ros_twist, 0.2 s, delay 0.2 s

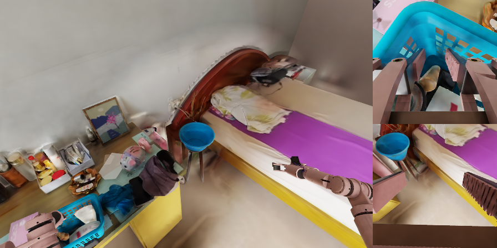R 577 -459 142, 73 0 -68, 0 -100 0, 81. L 320 538 97, 24 45 -86, 88 -47 0, 33. Base. Camera 58 -1 868, 75 1 -66, -1 -100 -1

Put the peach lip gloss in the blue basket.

right_twist: {linear: {x: 0.000, y: 0.000, z: 0.000}, angular: {x: 0.00, y: 0.00, z: 0.00}}
right_gripper: {position: 0.081}
left_twist: {linear: {x: -0.028, y: -0.064, z: 0.097}, angular: {x: -0.22, y: 0.10, z: -0.02}}
left_gripper: {position: 0.034}
cmd_vel: {linear: {x: 0.000, y: 0.000}, angular: {z: 0.00}}
